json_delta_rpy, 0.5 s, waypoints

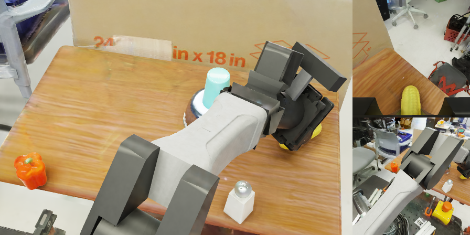R 604 -229 20, 58 -56 -59, -68 -73 1, 29. Camera 80 -147 639, 62 17 -77, 27 -96 0

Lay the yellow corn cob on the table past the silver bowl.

{"arm": {"position": {"x": 4.8, "y": -5.1, "z": -0.5}, "rotation": {"roll": -0.2, "pitch": -1.2, "yaw": 0.5}, "grip": 0.31}}
